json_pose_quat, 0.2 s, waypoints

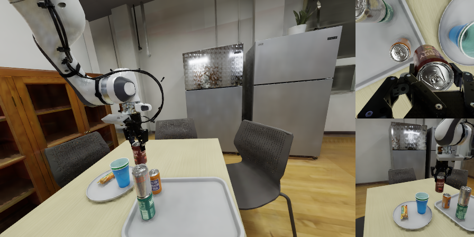R 565 63 223, 0 0 -100, 25 97 0, 59. Camera 87 -302 482, 92 30 -24, 29 -95 -10
{"arm": {"position": [0.565, 0.063, 0.223], "rotation": [0.000, -0.128, -0.992, -0.001], "gripper": 0.059}}

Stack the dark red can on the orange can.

{"arm": {"position": [0.561, 0.062, 0.222], "rotation": [0.002, -0.132, -0.991, 0.004], "gripper": 0.019}}
